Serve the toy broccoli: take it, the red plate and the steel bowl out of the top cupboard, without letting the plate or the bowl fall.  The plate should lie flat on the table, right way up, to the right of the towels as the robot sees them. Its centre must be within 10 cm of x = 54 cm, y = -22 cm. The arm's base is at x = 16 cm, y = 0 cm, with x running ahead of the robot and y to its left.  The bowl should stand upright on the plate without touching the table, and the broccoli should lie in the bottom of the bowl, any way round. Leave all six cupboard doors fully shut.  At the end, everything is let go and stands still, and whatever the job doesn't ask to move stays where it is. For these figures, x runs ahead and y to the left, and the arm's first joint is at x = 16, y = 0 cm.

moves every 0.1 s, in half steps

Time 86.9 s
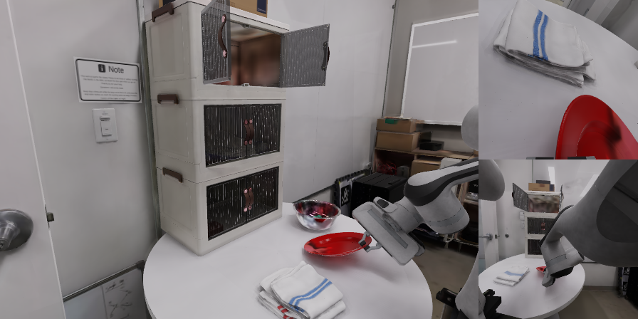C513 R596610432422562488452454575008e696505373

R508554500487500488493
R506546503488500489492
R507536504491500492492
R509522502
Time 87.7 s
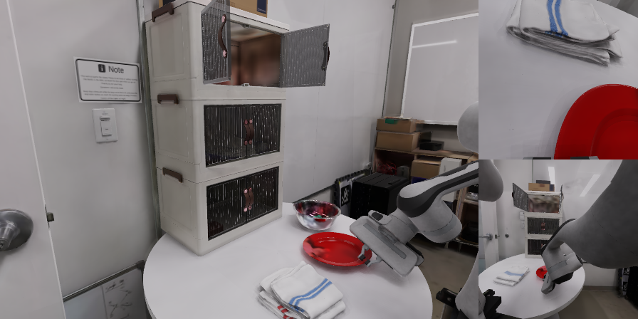C513 R597621431427566481449466579010e693508382

R506520503496498496490
R506520503496500496490
R506518503
R507512504500500497533
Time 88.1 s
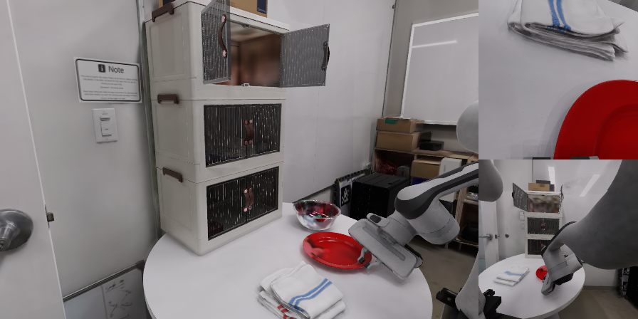C513 R597623431428566480449469580012e692508383

R507510504501498496533e495494512
R507508504503498497530e495494512
R505502507501498499509
R506500505
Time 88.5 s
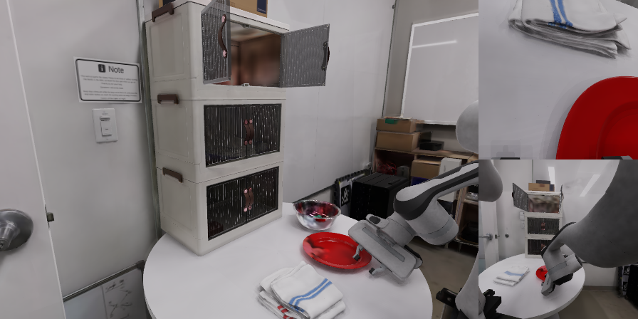C513 R597624431429567479448470580043e691508385

R507500504
R503500503
hold
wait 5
R505466494
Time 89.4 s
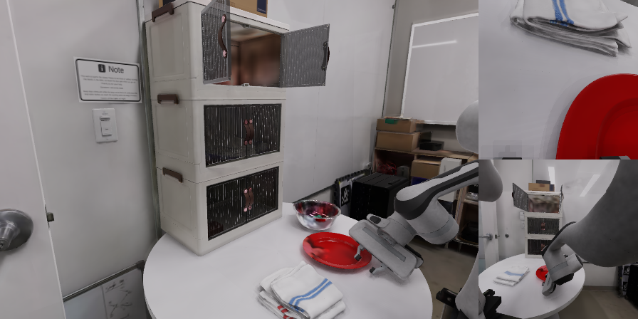C513 R598623431429567479448470580042e692506384

R508434488
R513416498497506500500
R513426512494512497500
R512454540490520496500
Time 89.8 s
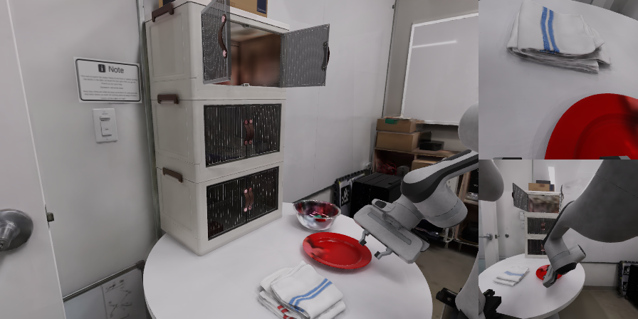C513 R601609433429568481452473584042e693497379

R510464558484524494500
R508480548489518498500
R509482546487518496500
R511480553486524495500
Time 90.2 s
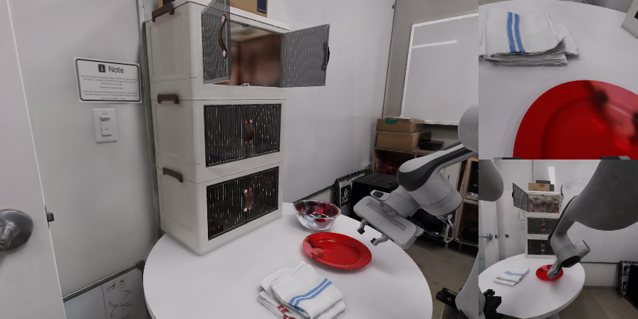C513 R603604443428568486466483592042e692493381

R510478552488518495500
R507478552488518495500
R508478556486524495500
R511482550488520495500
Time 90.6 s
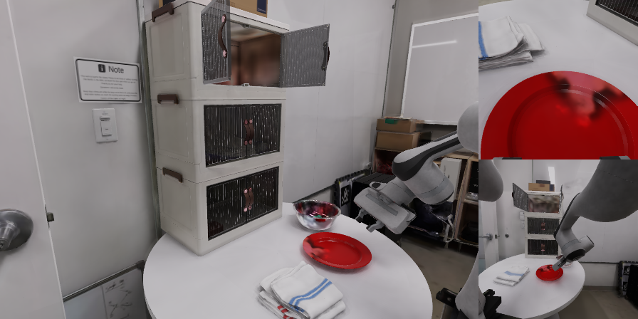C513 R605600455429570491480492598042e690490384

R509482549487518496500
R507482558484526497500
R509484549489520498500
R507488549487518496500
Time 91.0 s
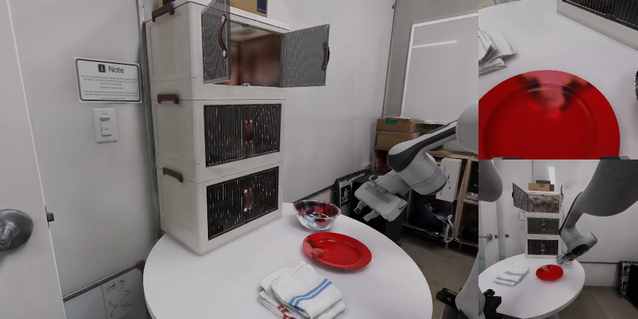C513 R607596465430571495494502600042e687488388

R507490558483526498500
R508492551490520499500
R502492548489518501500
R505496554485528502500
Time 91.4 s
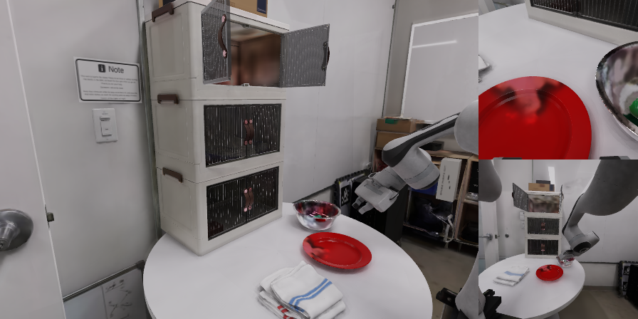C513 R609594477429571501514513598042e683488393

R509496576482532502500
R502502575482532505500e474512541
R501508571482532505500
R505510572485532505500
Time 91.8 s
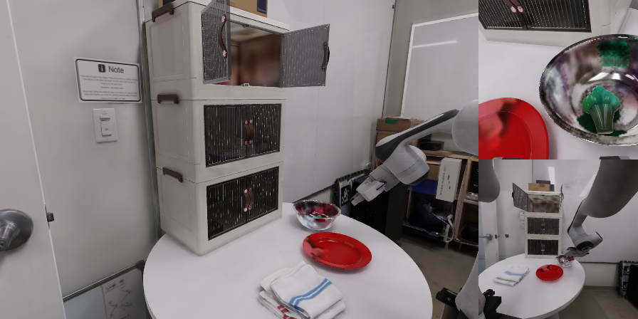C513 R610594490428569507533525591042e680490399

R502512569485532508500
R501516571483532509500
R500520568483532509500
R501518571485532508500
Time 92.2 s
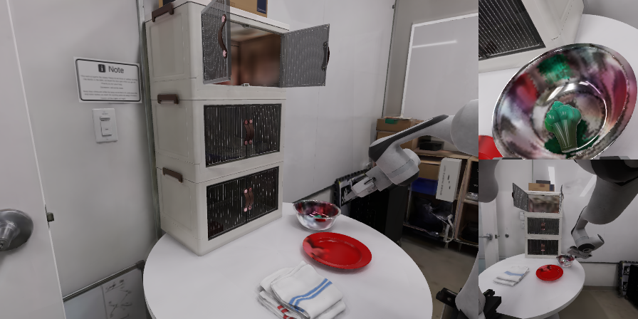C513 R610597504427566517551538577042e676496405

R499512543490520505500
R500512535492516503500
R503510538489520506500
R502510545492522506500
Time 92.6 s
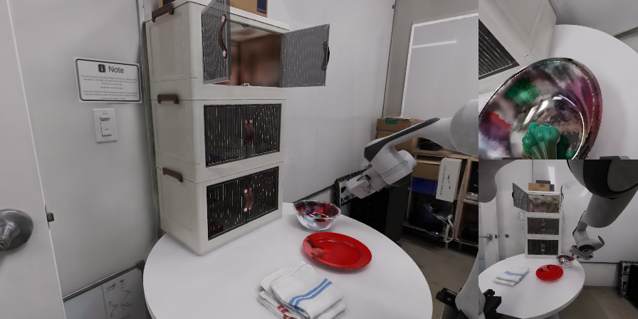C513 R610598512427565522560545566042e672499408

R498510526494512503500
R499508518496510502500
R504506520494510503500
R503508524494510503500
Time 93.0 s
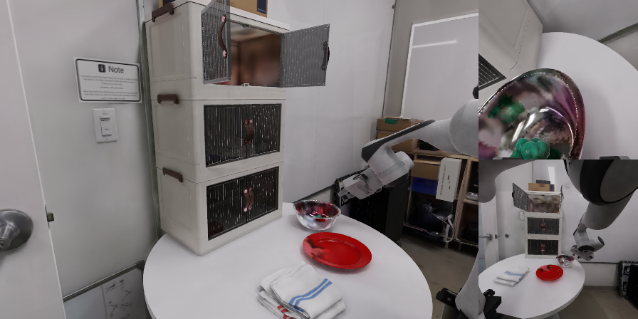C513 R610600517428564526564548560042e670501411

R498508520496508502500
R501506517496508502500
R501506514496508502500
R501508514497508503500
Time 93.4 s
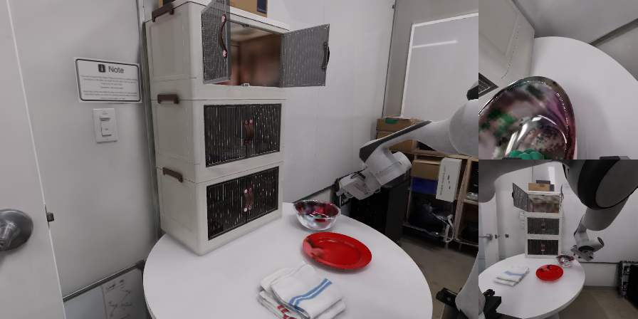C513 R610600520428564528567551555042e668503412

R501508514497508503500
R500504508
R502502504
hold
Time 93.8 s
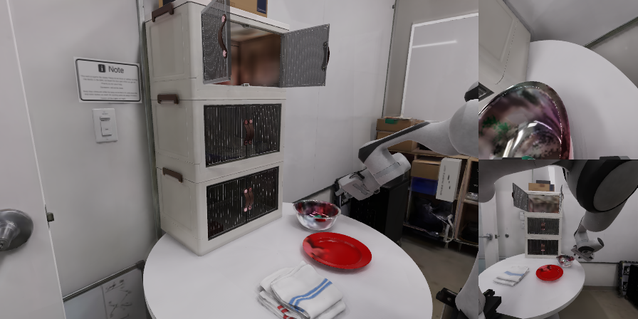C513 R610601521428563529567552553042e667505413

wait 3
R479518511
R463532517
R456538522
R474524517
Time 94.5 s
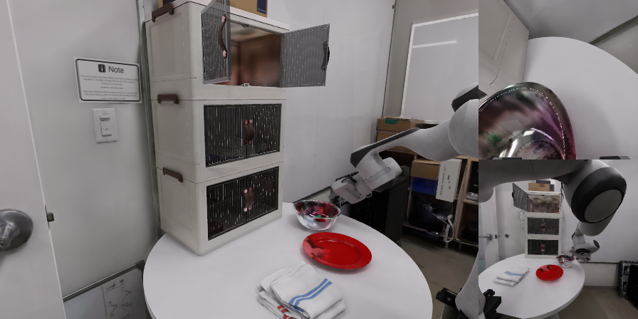C513 R603606524428563529567552553042e662509416

R488516511
R492518506
R487522505
R489516506
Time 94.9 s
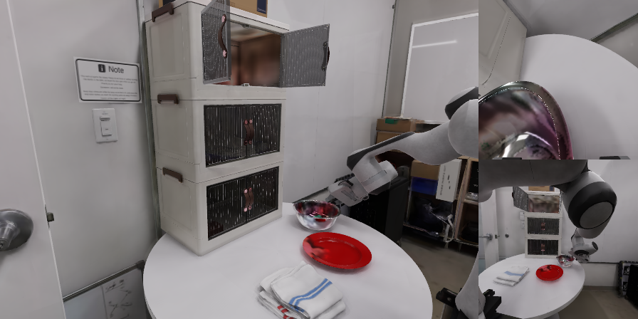C513 R601610525428563529567552553042e660512418

R493510505e485498508
R496512502e485498508
R494514503
R494512503
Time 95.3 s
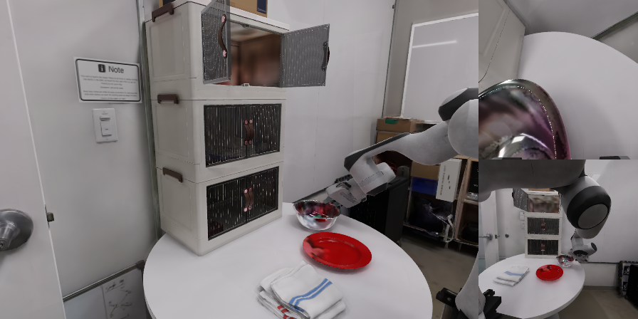C513 R600612526428563529567552553042e657513419

R496510502
R500508500500500500460
R501502501501500499460
R501500501501500499472
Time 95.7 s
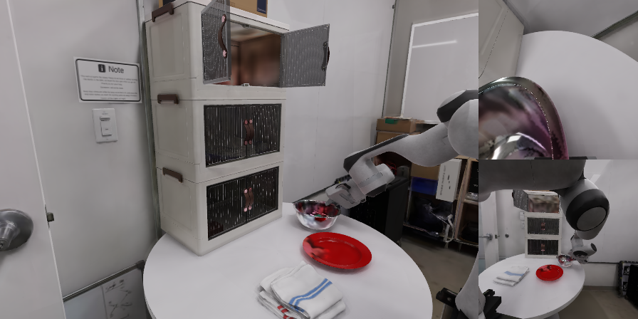C513 R599613526428563529567552553009e657514419

R500500500500500500492
R499500499500500500492
R500500500500500500492
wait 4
R500468500
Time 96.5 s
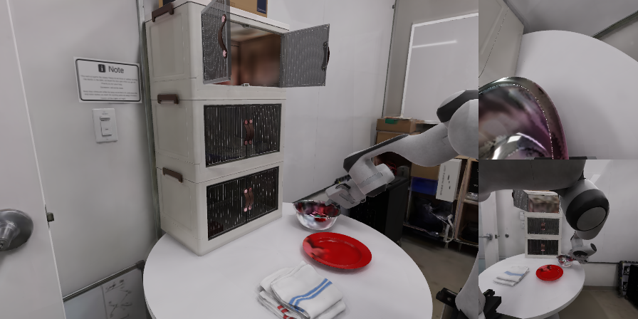C513 R599613526429564529567552553009e657513419

R500436500
R499420489
R500432476499498501492
R499470448499494501492
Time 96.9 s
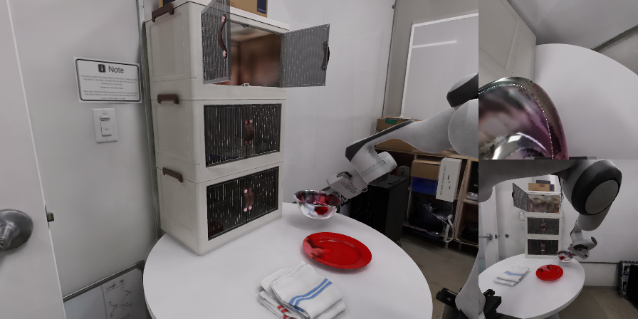C513 R599600523428564528567552554009e661503417

R498488431500492500492
R498496428500492500492
R497496429500492500492
R497496429500490500492
